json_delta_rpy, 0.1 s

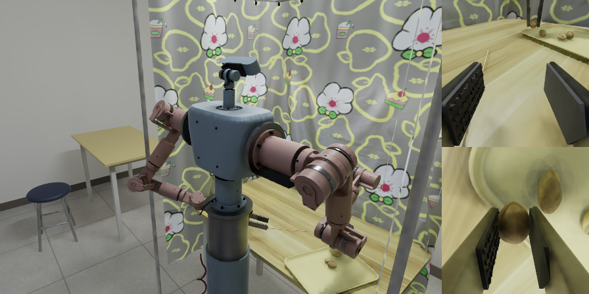R 399 -227 50, -6 8 -100, -83 -56 0, 22. L 259 39 59, 61 -77 -18, -79 -62 0, 49. Camera -629 -745 834, 59 74 -33, 78 -62 0

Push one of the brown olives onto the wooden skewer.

{"right": {"grip": 0.23}, "left": {"position": {"x": 0.8, "y": 19.0, "z": -2.8}, "rotation": {"roll": -0.1, "pitch": 0.0, "yaw": 1.6}}}
